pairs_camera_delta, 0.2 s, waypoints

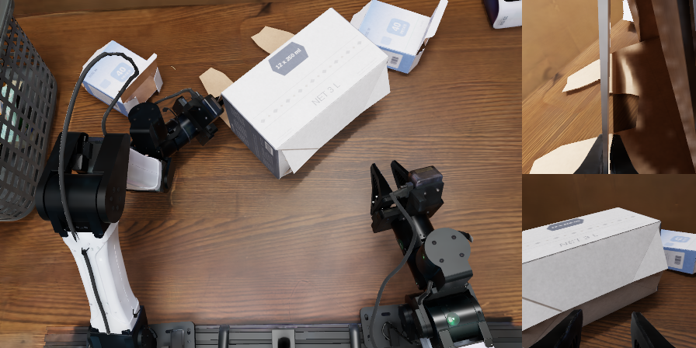R 205 -6 729, -27 -85 45, 96 -22 16, 31. L -81 -156 923, 70 -61 36, 63 77 10, 2. Camera 870, -7 -33 -94

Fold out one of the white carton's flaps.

R: position x=-1 y=-4 z=-13 rotation rx=+1.4 ry=-0.2 rz=-0.1 grip=-31 | L: position x=-16 y=+4 z=-11 rotation rx=+4.4 ry=-5.6 rz=-1.2 grip=-2
